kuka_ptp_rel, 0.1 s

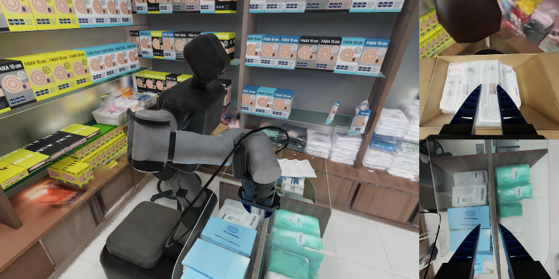R joints -79 -99 73 -106 63 -70 28, 341 -300 129, 3 31 -95, 100 -8 1, 42. L joints 37 7 88 -77 -162 -57 -129, -404 628 -71, -47 45 -76, 69 72 0, 32. Camera 378 -844 693, -31 82 -48, 94 35 0

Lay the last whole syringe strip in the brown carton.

R: GRIP(42.6)
L: PTP_REL {A1 1.13, A2 -0.81, A3 -1.18, A4 1.67, A5 1.53, A6 2.56, A7 0.27}
L: GRIP(0.0)
